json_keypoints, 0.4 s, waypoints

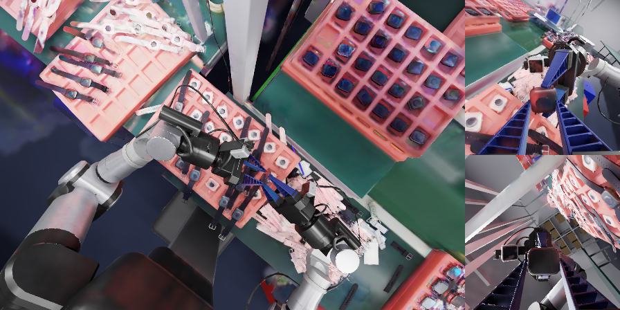R 356 -16 215, 18 98 -2, -54 8 -84, 49. L 356 -1 217, 26 -93 -25, -80 -35 48, 36. Camera 369 115 801, -3 -2 -100, 63 -78 -1
{"right": {"points": [334.7, -133.6, 217.8, 374.9, -18.4, 244.1, 337.9, -12.8, 186.4]}, "left": {"points": [325.7, 110.8, 247.1, 333.8, -11.0, 230.1, 379.1, 8.7, 203.2]}}

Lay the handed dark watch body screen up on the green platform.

{"right": {"points": [334.3, -133.3, 218.0, 369.9, -17.4, 237.2, 342.1, -13.2, 193.6]}, "left": {"points": [325.6, 111.7, 248.6, 337.8, -8.3, 229.2, 375.1, 8.0, 206.9]}}
